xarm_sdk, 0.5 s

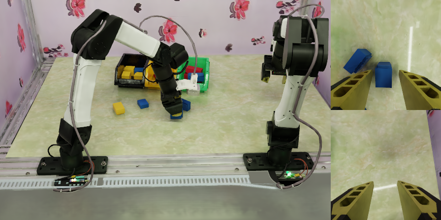R 290 -357 121, 37 -7 -93, -18 -98 0, 47. L 247 -16 36, 3 -32 -95, -100 1 -3, 52. Camera -835 50 748, 83 -2 -55, -2 -100 0
right.set_servo_cartesian([290.0, -356.9, 120.7, 179.8, -22.0, -10.1])
right.set_gripper_position(432)
left.set_servo_cartesian([246.7, -16.2, 35.7, -177.9, -18.6, -91.5])
left.set_gripper_position(474)

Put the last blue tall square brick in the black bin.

right.set_servo_cartesian([290.1, -356.9, 120.7, 179.8, -22.0, -10.1])
right.set_gripper_position(438)
left.set_servo_cartesian([248.1, -19.0, 24.5, -180.0, -19.7, -90.9])
left.set_gripper_position(483)
